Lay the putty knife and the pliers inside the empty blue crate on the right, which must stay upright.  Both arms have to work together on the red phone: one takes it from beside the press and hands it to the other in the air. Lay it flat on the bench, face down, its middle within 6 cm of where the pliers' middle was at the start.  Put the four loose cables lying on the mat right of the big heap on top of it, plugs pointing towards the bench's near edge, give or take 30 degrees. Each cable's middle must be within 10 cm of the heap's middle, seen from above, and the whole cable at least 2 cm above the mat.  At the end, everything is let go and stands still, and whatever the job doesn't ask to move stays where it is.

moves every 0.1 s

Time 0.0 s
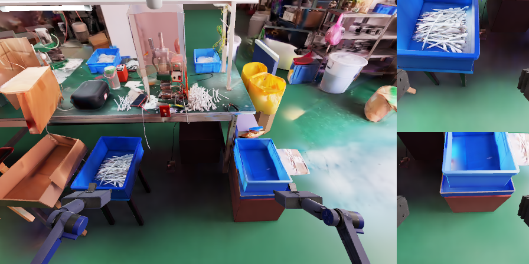C542 R600699367495570571600504503082e612651228 L388696365497568573600500504082e390650224 E500541

R498498501e500500502
R495494505499499500500e499500508
R489487510497498501500e498500517
R484478515496498501500e497499524
R480471517496498501500e496498530
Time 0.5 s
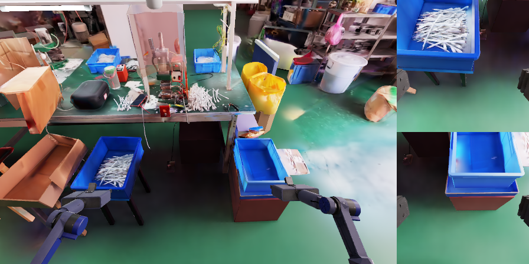C542 R596694370493573567600505505082e610651234 L388696365497568573600500504082e390650224 E500541

R477465518495498501500e495496535
R477459517495498501500e494494540
R478453515495498500500e493491542
R480451511494498499500e493489545
R482448508493499498500e493486546
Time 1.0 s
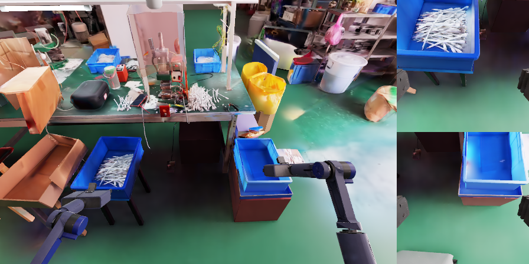C542 R583669377491581557600506508082e606646257 L388696365497568573600500504082e390650224 E500541

R484447505494500498500e493483545
R487447501495501498500e494482541
R490450497495502497500e494481538
R492454495496502497500e494481534
R494460494496502498500e495483529
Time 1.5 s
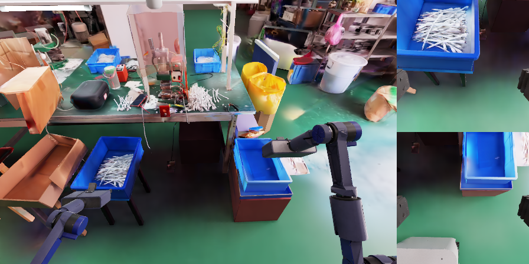C542 R577643376496587549600502504082e602637277 L388696365497568573600500504082e390650224 E500541

R496468494497502498500e496485523
R498476495e498489516
R499486497499500499500e499493509
R500496499e500497504
hold
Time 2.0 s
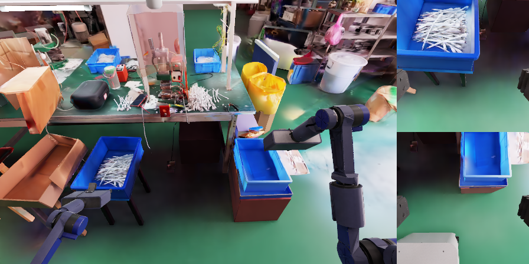C542 R576634374498588547600501503082e600633284 L388696365497568573600500504082e390650225 E500541

hold
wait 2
L498498501e500500502
L495492504498498499500e500500508
L491484506496497498500e501500515
L488474510496496497500e501499522
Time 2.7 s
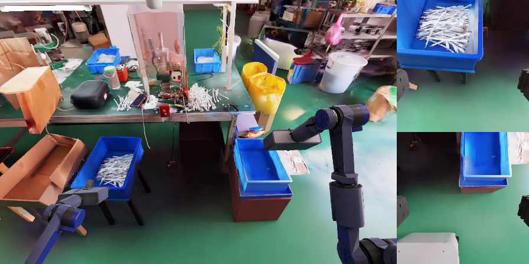C542 R576634374498588547600500503082e600633284 L385692366496572570600499507082e390650229 E500541

L487468510494496495500e501498527
L489462508493497494500e502497532
L493456506493499493500e502495535
L497454503493500493500e502493536
L500453499494502492500e502492536
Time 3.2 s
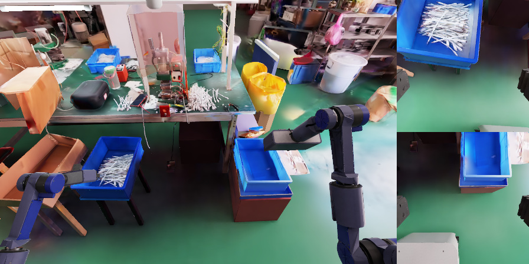C542 R576634374498588547600500503082e600633284 L381671368503580559599488511082e390647246 E500541

L503453495494504492500e502491534
L505455492494504493500e502490533
L506459491496505494500e502490529
L506466491497506495500e502491523
L504475492498505496500e501493518
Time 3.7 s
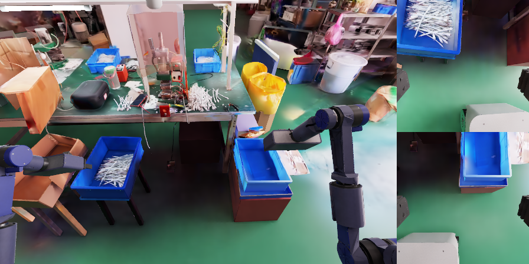C542 R576634374498588547600500503082e600633284 L384651363518584551597477504082e391643260 E500541

L503485496499502498500e500496510
L501494499e500498504
hold
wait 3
B505500499
B510501500
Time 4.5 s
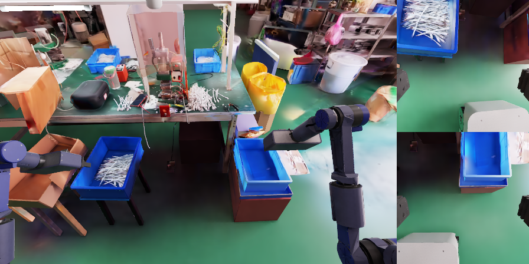C542 R576634374498588547600500503082e600633285 L384648363519584550597476503082e391642263 E500541

B515501500
B518501500
B519502500
B519502500
B519502500
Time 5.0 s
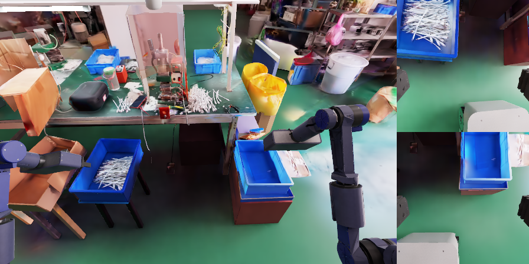C542 R576635373499588547600500502082e600634284 L384650363520584550597476502082e390644263 E500541

B519502501
B519502501
B519502500
B519502500
B519502501
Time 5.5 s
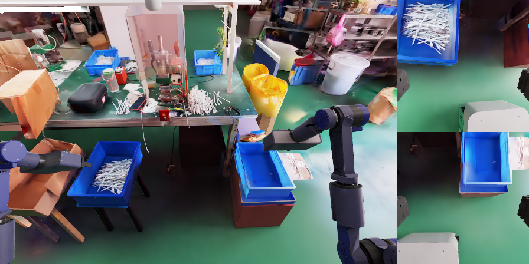C542 R573636371499588547600500501082e596635281 L381651363520584550597476501082e386644262 E500541

B519502501
B519502500
B519502500
B519502501
B518502501
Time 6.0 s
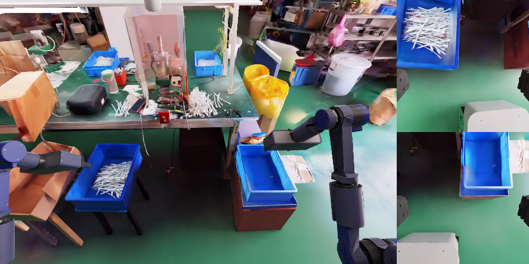C542 R581634373498588547600500503082e605633283 L389649362519584550597476503082e396643261 E500541

B518502501
B518502501
B519502501
B519502500
B519502500
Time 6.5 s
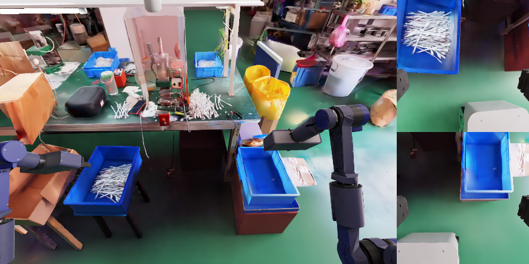C542 R575635374498588547600500503082e599633284 L383649362519584550597476503082e390643262 E500541

B519502501
B519502501
B519502501
B519502500
B519502500
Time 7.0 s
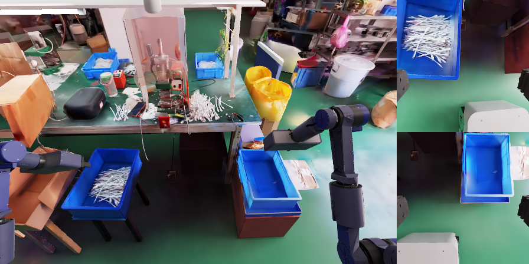C542 R579635376498588547600500503082e604634286 L387650364519584550597476503082e394644263 E500541

B519502501
B519502501
B519502501
B519502501
B519502501
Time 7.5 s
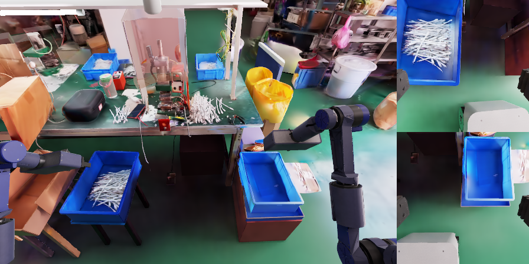C542 R577634375500588547600500500082e599633284 L385649368521584550597476500082e389642268 E500541

B519502500
B519502500
B519502501
B519502501
B519502501
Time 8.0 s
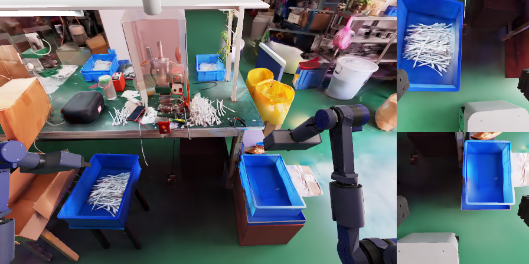C543 R577638372498588547600500503082e602637283 L385653359519584550597476504082e392646259 E500541

B519502500
B519502500
B519502501
B518502501
B518502501
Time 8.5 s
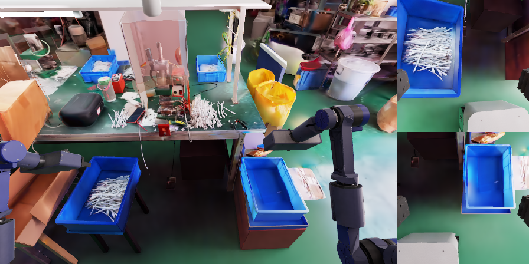C542 R577637375499588547600500502082e601636285 L385652364519584550597476503082e391646263 E500541

B518502501
B519502500
B519502500
B519502501
B519502501
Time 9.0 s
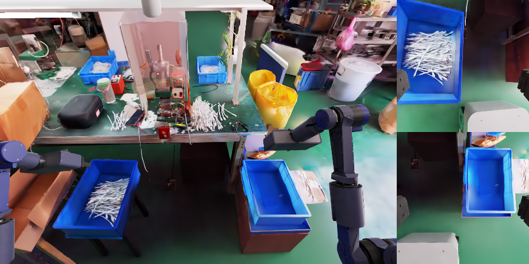C543 R576635374498588547600500503082e601634284 L384650362519584550597476503082e391643261 E500541

B519502501
B519502501
B519502500
B519502500
B519502501
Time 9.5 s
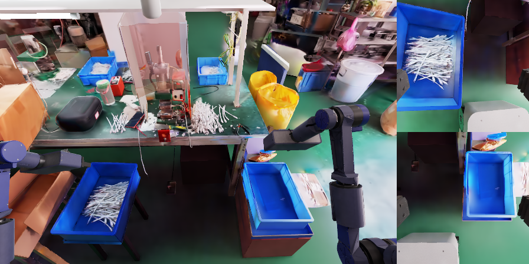C543 R575635373499588547600500502082e598634283 L383650363520584550597476502082e388644262 E500541

B519502501
B519502501
B519502500
B519502501
B519502501
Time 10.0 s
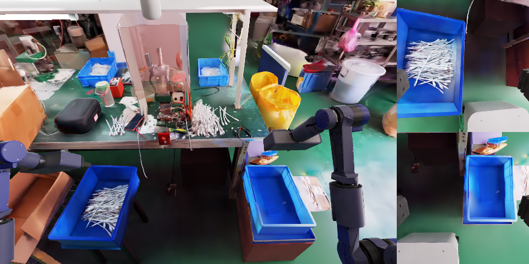C542 R576635376499588547600500502082e599633286 L384649366520584550597476502082e389643265 E500541

B519502501
B519502501
B519502500
B519502500
B519502501
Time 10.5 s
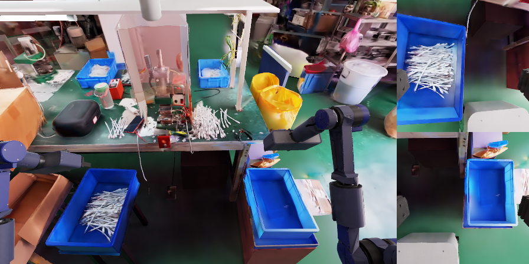C541 R577634377499588547600500502082e601633287 L385649367520584550597476502082e391642266 E500541

B519503501
B518503501
B518502501
B518502501
B519502500
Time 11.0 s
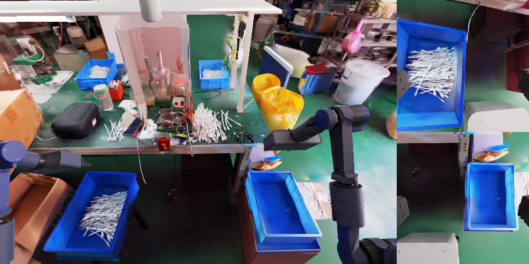C542 R575635378498588547600500503082e600634289 L383650367519584550597476503082e390644266 E500541

B519502500
B519502501
B519502501
B519502501
B519502501
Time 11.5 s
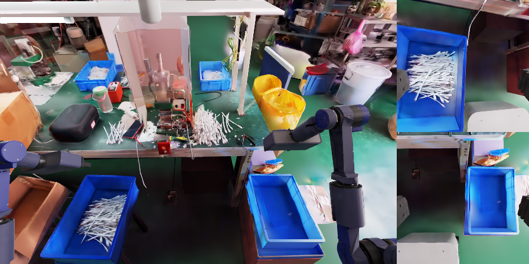C542 R577633375499588547600500501082e599632285 L385648367520584550597476501082e389642266 E500541

B519502501
B519502500
B519502500
B519502501
B519502501
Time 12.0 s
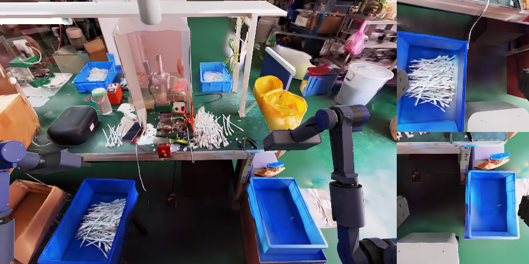C542 R577633376498588547600500503082e601632287 L385648364519584550597476503082e391642264 E500541

B519502500
B519502500
B519502501
B519502501
B519502501
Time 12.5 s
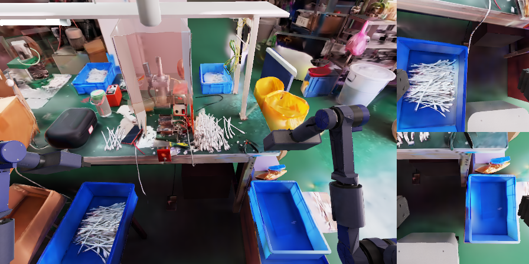C542 R576636374499588547600500502082e599635284 L384650364520584550597476502082e389644264 E500541

B519502501
B519502501
B519502500
B519502500
B519502501
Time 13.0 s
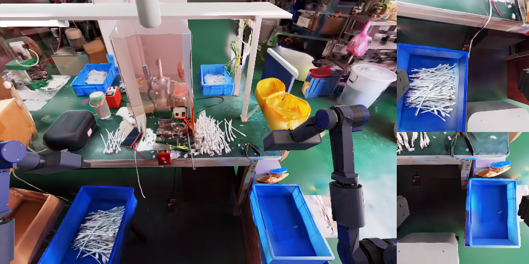C542 R579634376498588547600500503082e604633286 L387649364519584550597476503082e394642263 E500541

B519502501
B519502501
B519502501
B518502500
B518502500
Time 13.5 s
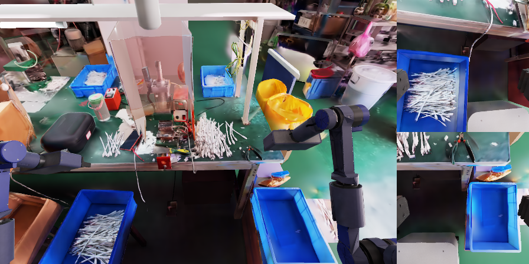C542 R574635374499588547600500502082e598634285 L382650364520584550597476502082e388643263 E500541

B518502501
B519502501
B519502501
B519502501
B519502500
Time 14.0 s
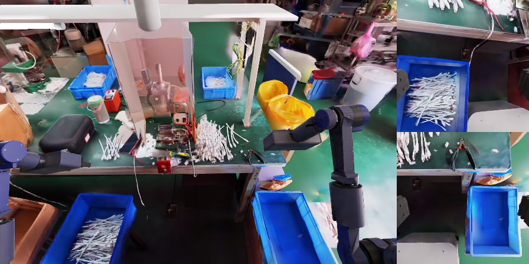C542 R575635374498588547600500502082e599634285 L383649364519584550597476503082e389643263 E500541

B519502501
B519502501
B519502501
B519502500
B519502500
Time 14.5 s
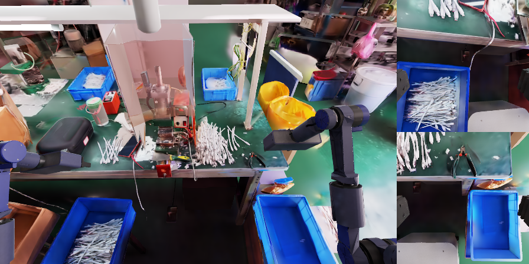C542 R575638374499588547600500502082e599637284 L383653364520584550597476502082e389647263 E500541

B519502501
B519502501
B519502501
B519502501
B519502501
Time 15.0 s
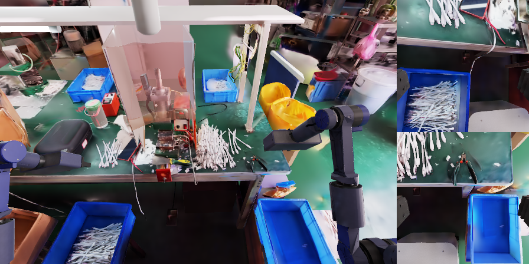C541 R574632379498588547600500504082e599630289 L382646365519584551597476504082e390640265 E500541

B519502500
B519502500
B519502501
B519502501
B519502500
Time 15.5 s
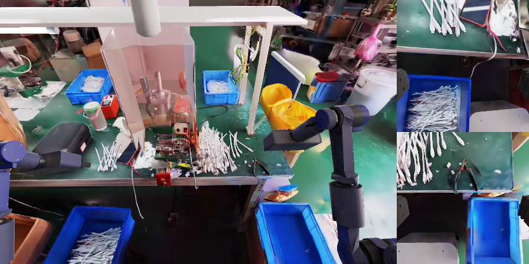C543 R574638372498588547600500502082e598637282 L382653361519584550597476503082e388647260 E500541

B519502501
B519502501
B519502501
B518502501
B518502500
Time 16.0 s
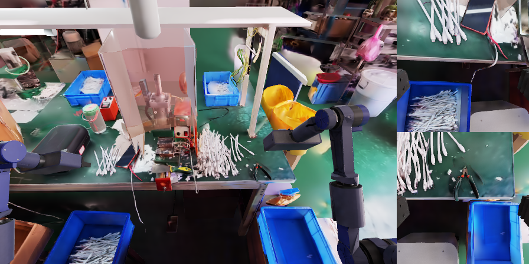C542 R577637375498588547600500503082e602636285 L385652363519584550597476503082e392645263 E500541

B518502500
B519502501
B519502501
B519502501
B519502501
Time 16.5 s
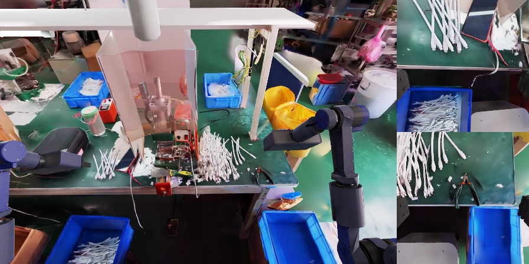C542 R575636376498588547600500503082e600635286 L383651363519584550597476503082e390645263 E500541

B519502501
B519502500
B519502500
B519503501
B519503501
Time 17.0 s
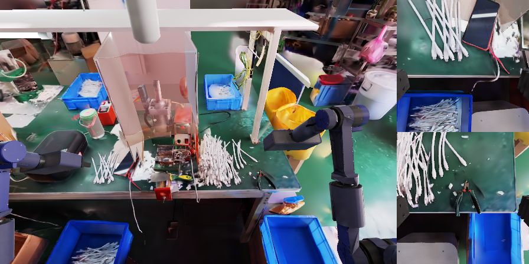C542 R576635375498588547600500503082e601634286 L384650363519584550597476503082e391643262 E500541

B519502501
B519502500
B519502500
B519502501
B519502501
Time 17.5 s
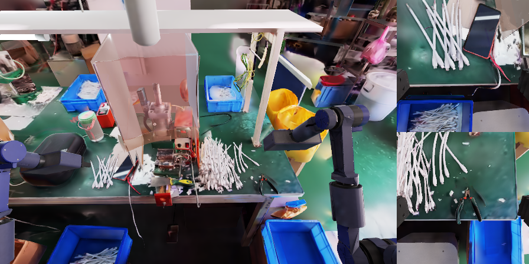C541 R577632376499588547600500502082e601631286 L386647365520584550597476502082e392640265 E500541

B519502501
B519502501
B519502501
B519502500
B519502500
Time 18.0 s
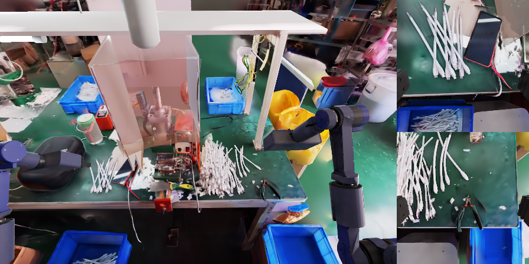C542 R575635374499588547600500502082e599634284 L383650363519584550597476503082e389644262 E500541

B519502501
B519502501
B519502500
B519502500
B514502501
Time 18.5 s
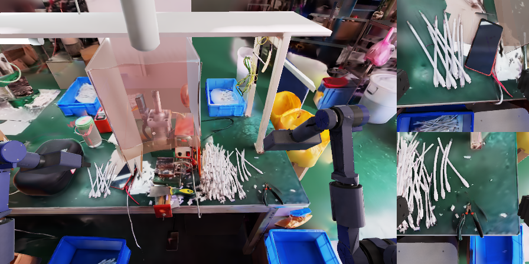C542 R577636376498588547600500502082e601634286 L385650366519584550597476503082e391644265 E500541

B509501500
hold
hold
hold
hold
R503515498498497499500e505504494
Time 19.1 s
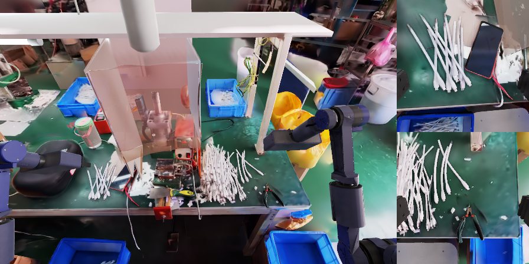C543 R571637372499589546600500503082e596635280 L379650363520584550597476502082e385644262 E500541

R510555491493488497500e520514478
R518597478487479496500e536523459
R526615463485477497500e544523449
R528604456487480499500e541517450
R521569466491488500500e527509466
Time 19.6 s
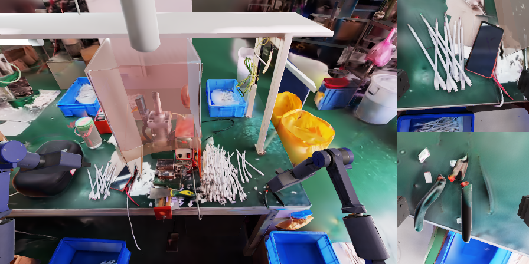C543 R582684357490596525593500537082e612644262 L379650363520584550597476502082e385644262 E500541

R509527485496496500500e511503487
R501504498
hold
hold
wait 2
R500503501500500500460
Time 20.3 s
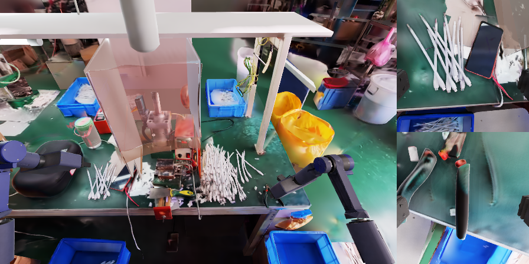C543 R583688356490597523592500539076e615644260 L379650363520584550597476502082e385644262 E500541

R499505502500500500460
R498505502500500500464
R498505502500500500481
R499505502500500500491
R498505503
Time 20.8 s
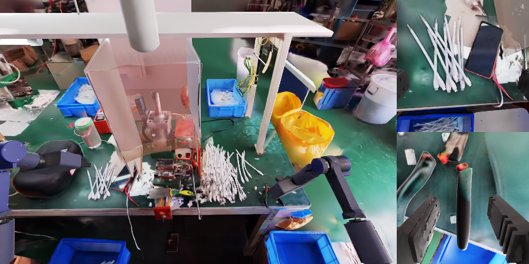C543 R582690357490597523592501539036e614645260 L379650363520584550597476502082e385644262 E500541

R498507503
R498508503
R499508502
R499508502
R499507502
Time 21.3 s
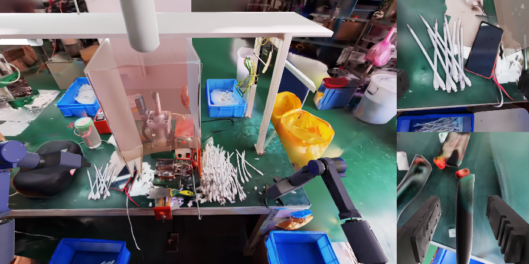C543 R582694358490597523592500539034e613645260 L379650363520584550597476502082e385644262 E500541

R499506502
R499506501
R500506501
R500505501
R500502501500499500466
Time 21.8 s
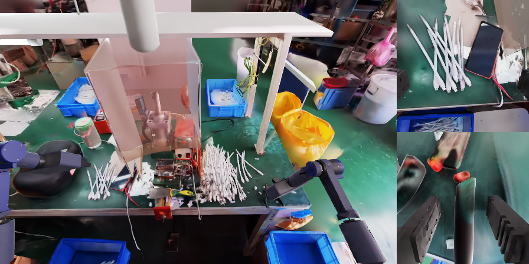C543 R581697359490597523592500539027e612645260 L379650363520584550597476502082e385644262 E500541

R500500500500499500466
R500500500500500500479
R499500500500500500486
R499500500500500500487
R500500500500500500487
R500494500
R500488500
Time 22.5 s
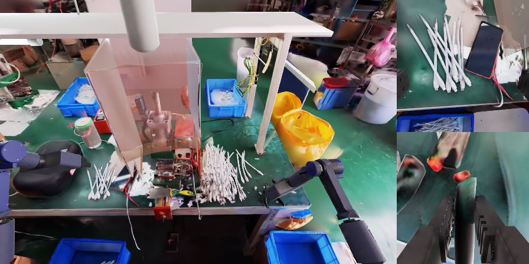C543 R581696359490597523592500540014e612645260 L379650363520584550597476502082e385644262 E500541

R500486500
R500488500
R500494501
R500498501
hold
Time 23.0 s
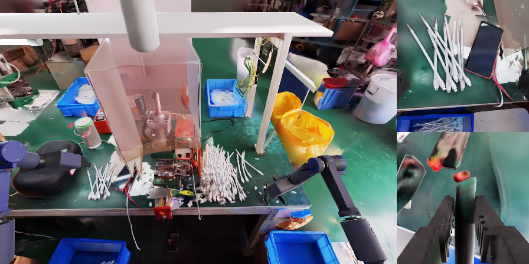C543 R581692359490597523592500540014e614645259 L379650363520584550597476502082e385644262 E500541

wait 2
R510501490499504501490e505502492
R536504465495513501490e518507472
R563505437492520500490e532508451
R573499423492522498490e540504440
R564493426493519497490e537499444
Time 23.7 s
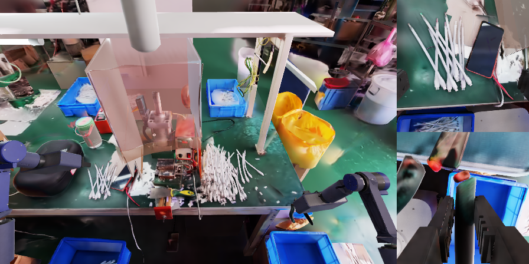C543 R607691334496599516599503511014e625647243 L379650363520584550597476502082e385644262 E500541

R541493450495511497490e524497464
R516497480498504498490e510498486
R502500496
hold
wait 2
R501504501e499500500
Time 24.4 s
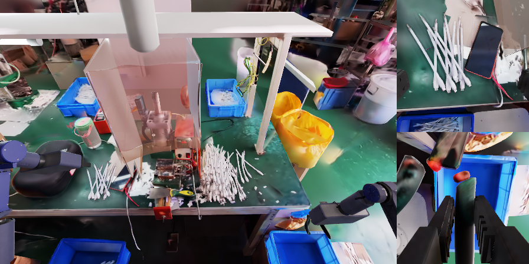C543 R614690325499599513600501504014e631646234 L379650363520584550597476502082e385644262 E500541

R502513503500500502490e497501498
R503527505500500503490e494503495
R505541505500501504490e491504492
R507553503500501505490e488505490
R510564499500501505490e486506488
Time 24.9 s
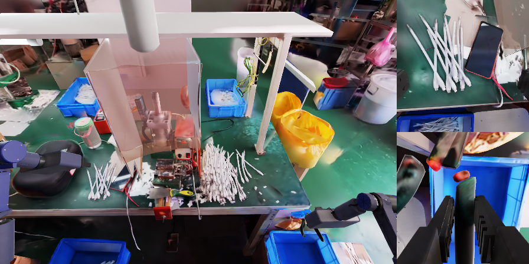C543 R617710327493599514600507504014e627648231 L379650363520584550597476502082e385644262 E500541

R512573491500502504490e485506486
R513581481500503503490e484506483
R513585470500503502490e482505482
R513586458499503500490e482505482
R512584447498503498490e482504482
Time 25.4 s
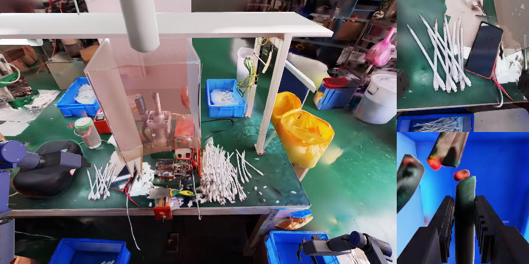C543 R624754313490599514600510500014e618650222 L379650363520584550597476502082e385644262 E500541

R509579438498502497490e482503483
R507572432497502497490e483502484
R504562430496501496490e485502486
R502550435496500496490e487501488
R500538443497500497490e489501490
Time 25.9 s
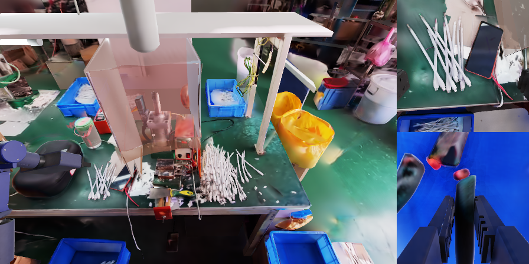C543 R628787279497600509600503499014e611652215 L379650363520584550597476502082e385644262 E500541

R499527456497501497490e492500492
R499515473e496500496
R500505490e499500498
hold
hold
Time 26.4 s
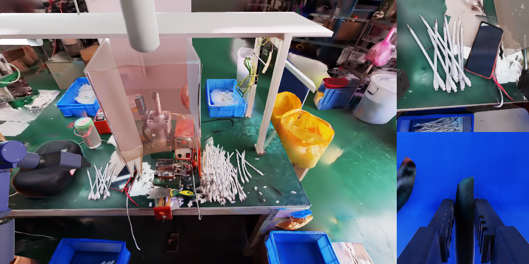C543 R628793269500600506600501497014e609652212 L379650363520584550597476502082e385644262 E500541

hold
hold
R500500500500499500517
R500500500500499500517
R500500500500500500511
hold
